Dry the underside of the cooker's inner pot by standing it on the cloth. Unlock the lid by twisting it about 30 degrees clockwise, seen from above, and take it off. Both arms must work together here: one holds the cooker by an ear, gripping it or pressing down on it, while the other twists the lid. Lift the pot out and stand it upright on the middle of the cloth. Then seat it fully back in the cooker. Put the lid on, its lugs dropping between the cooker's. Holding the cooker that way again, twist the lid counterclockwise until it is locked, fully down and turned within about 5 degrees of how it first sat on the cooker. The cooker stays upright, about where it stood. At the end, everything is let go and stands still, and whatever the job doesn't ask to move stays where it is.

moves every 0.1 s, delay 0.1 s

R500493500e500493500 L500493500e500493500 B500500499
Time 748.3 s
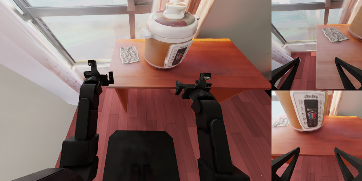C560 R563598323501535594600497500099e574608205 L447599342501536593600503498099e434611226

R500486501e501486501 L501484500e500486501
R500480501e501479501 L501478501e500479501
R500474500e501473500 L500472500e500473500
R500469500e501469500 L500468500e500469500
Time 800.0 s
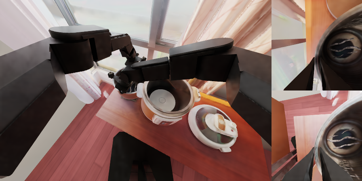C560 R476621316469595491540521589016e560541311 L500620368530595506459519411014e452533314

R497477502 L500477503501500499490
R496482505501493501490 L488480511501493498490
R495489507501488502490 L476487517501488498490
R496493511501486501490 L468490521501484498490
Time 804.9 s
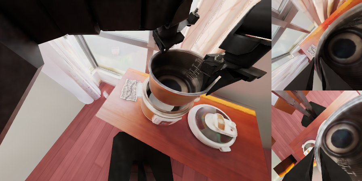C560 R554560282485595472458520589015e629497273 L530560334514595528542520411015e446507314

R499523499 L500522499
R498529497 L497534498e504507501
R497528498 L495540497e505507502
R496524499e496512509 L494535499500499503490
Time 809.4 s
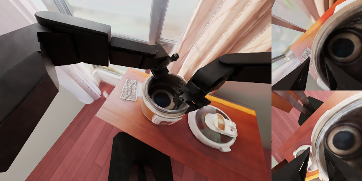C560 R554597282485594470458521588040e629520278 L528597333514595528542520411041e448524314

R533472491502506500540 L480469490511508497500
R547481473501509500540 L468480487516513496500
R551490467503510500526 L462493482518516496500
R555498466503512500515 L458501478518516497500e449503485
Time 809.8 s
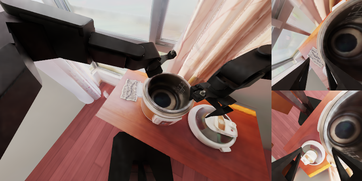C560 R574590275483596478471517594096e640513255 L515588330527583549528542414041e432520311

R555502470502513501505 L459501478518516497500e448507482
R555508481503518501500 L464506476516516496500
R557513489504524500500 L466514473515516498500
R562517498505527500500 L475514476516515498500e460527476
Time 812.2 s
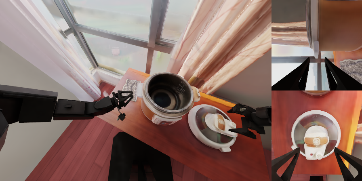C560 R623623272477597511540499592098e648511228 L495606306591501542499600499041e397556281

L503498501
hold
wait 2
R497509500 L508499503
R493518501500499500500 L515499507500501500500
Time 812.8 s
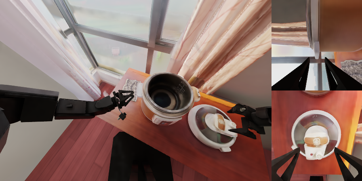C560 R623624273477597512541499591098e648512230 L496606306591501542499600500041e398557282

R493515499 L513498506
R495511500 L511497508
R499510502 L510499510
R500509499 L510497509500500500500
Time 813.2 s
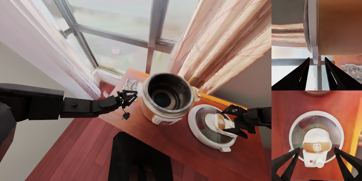C560 R621630273476597511540500592098e647515235 L502607307592501540499600499041e401559284

R497508501 L508495508
R498508502 L505495509
R498509500 L506496509
R499505500 L505495507
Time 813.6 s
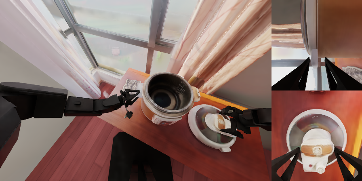C560 R619633273476597511540500592098e647517238 L505607308592501540499600499041e403559285

R499504501 L501496506
R499505501 L499496506
R498507500 L499496506
R498507501 L499496505
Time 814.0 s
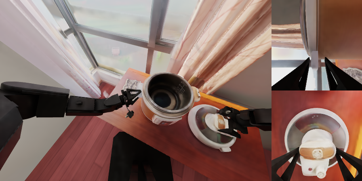C560 R619636273476597511539500592098e647519240 L506607309592501540499600499041e404560286

R499504501 L499497503
L500498501
L500498501
hold
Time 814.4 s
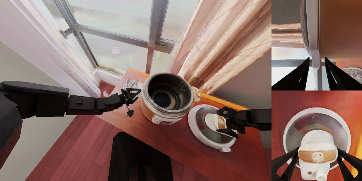C560 R619637273476597510539500592098e646520241 L506606309592501540499600500041e404559286

hold
hold
hold
R500499500500500500482 L500499500500500500466
R501499501500500500482 L499499500500500500466
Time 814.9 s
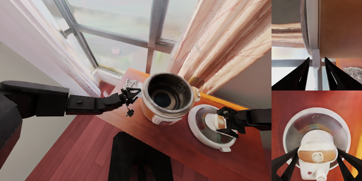C560 R619637274477597511539499592093e646520241 L506606310592501540499600500022e404559286

R501499501500500500489 L500499500500501500479
R501499502500500500489 L499502499500500501493
R501488502500500500489 L499502500500500501493
R501478502 L499502499500500501493
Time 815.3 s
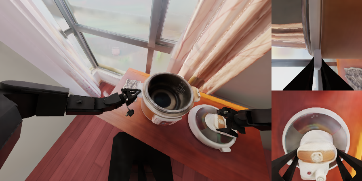C560 R619637273477597510539500592093e647519239 L506605310592500540500600500016e404559287

R499463502 L499502500
R497449507503501501490 L499502499
R493433515506501502490
R489424518507499503490
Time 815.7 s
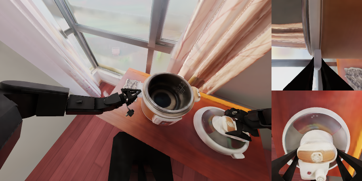C560 R621620269479598504540505592093e647511227 L506605310592500540500600500016e404559287

R489420516507499503490
R492421514507499502490
R493421514507499501490e493478460
R494421513507499501490e492479466
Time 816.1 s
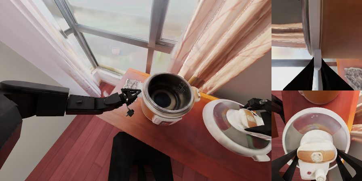C560 R620595271477597506540504591093e646505213 L506605310592500540500600500016e404559287

R481428514506496500490
R471433516506494500490
R451452524507488501490
R438471528507482501490
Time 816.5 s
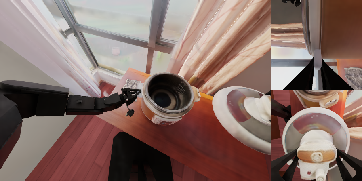C560 R610572278478597507535501594093e646504213 L506605310592500540500600500016e404559287

R426486528506480502490
R424490526506481503490
R429490524506482502490
R430489526507482502490
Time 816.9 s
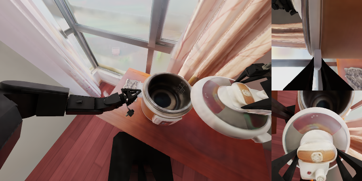C560 R587573287476597504516500599093e647512231 L506605310592500540500600500016e404559287

R429486528508483503490
R428485527507483504490e479529572
R431485526507483503490e472524571
R433487526506484503490
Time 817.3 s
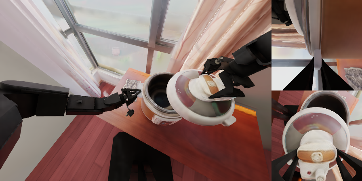C560 R561572297473596503495495600093e640523257 L506605310592500540500600500016e404559287

R447492524506487502490
R460496523506491502490
R478504515504496501490e485492522
R489509509503499501490e493489511
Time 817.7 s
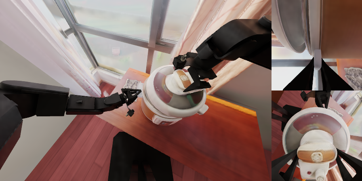C560 R543577304471596502481492598093e630529276 L506605310592500540500600500016e404559287

R498501506
R498492505503500501490
R498488505503500502490
R499488504503500502490
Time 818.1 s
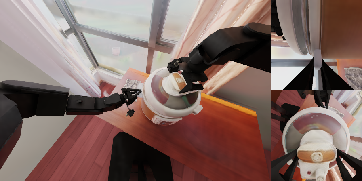C560 R543579304472596502481492598093e629527278 L506605310592500540500600500016e404559287

R499488504503500502490
R498488504503499502490
R498488505503500501490
R499490504
R500494501
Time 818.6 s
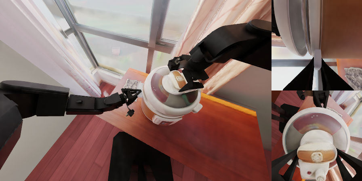C560 R543577306471596505481490598093e629527278 L506605310592500540500600500016e404559287

R500498499
R500498499
R500498499
hold
R499498499
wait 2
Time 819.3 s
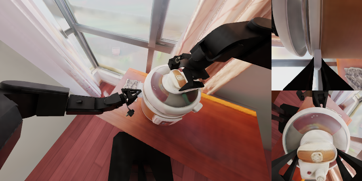C560 R543576306471596505481490598093e629527278 L506605310592500540500600500016e404559287

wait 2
R501506499
R502512499
R503517498498500500490
R503520497496501499490
R501516503497502498490e496498506
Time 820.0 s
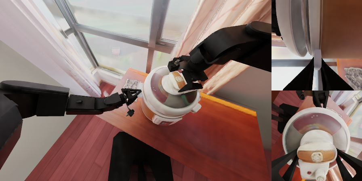C560 R543580305471596504480490598093e629527278 L506605310592500540500600500016e404559287

R499513507496501498490e493494510
R500510508496500497490
R498509509497501498490
R498510504496501498490
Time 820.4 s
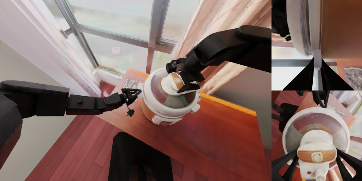C560 R543583307473596501481493598093e627527280 L506605310592500540500600500016e404559287

R499512503496501497490
R499512503495500497490
R499512503495500498490e491495510
R500510502497501498490e494494507
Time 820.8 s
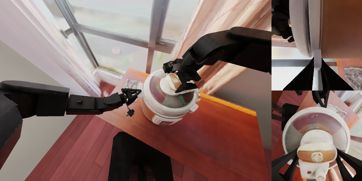C560 R542585308474596497481498598093e626527282 L506605310592500540500600500016e404559287

R502506502
R502504501
R501504501
R501504501
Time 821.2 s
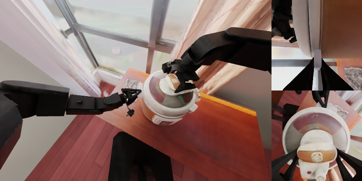C560 R542586308475597496481499598093e625526283 L506605310592500540500600500016e404559287

R501504501
R501504500
R502503500
R502502500
R501502500
R502502500
R501502500
hold
R500499500499497500490
R498497500499493500490
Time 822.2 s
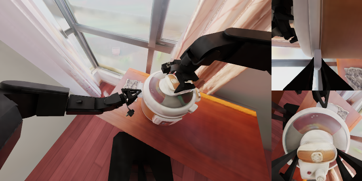C560 R542586308475597496480499598093e624526284 L506605310592500540500600500016e404559287

R498498501500489500490
R498497501500488500490
R499498501500486500490
R499498501501485500490
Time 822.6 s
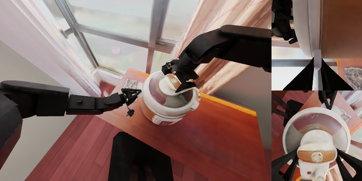C560 R542586308476597490463501593093e622525286 L506605310592500540500600500016e404559287

R499498500501484500490
R499498499500483500490
R499498500500484500490
R500498501500484500490
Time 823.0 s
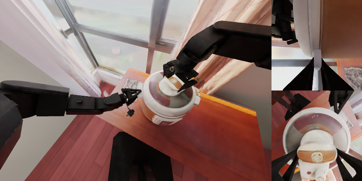C560 R542586308479597485443501582093e618525290 L506605310592500540500600500016e404559287

R499498501501485500490
R499498501501487500490
R499498501501489501490
R498497501500491501490
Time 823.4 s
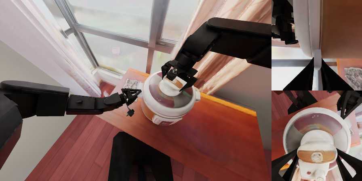C560 R542586308483597481428501569093e615525293 L506605310592500540500600500016e404559287

R498498501500496501490e497496503
R499498501e499495501
R501498501
R500497500
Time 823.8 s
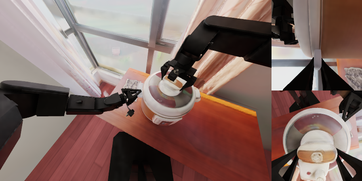C560 R542586308483596480426501567092e614525294 L506605310592500540500600500016e404559287

R500497500
R500498500
R500497500
R500497500
R500498501
R499498501
R499498501
R500498501
R500498501
R500498501501500500514 L500499501500500500528
R500498501501500500508 L500499500500500500528
R499498500500500500507 L501498498500501500521
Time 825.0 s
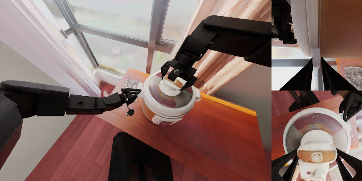C560 R542585309483597482425499567098e614525294 L505607312591502542497600501038e404559287

R499502497 L505492493499502498500
R500503497 L504492494500502498500
R501503497 L503493495
R501503497 L501496498
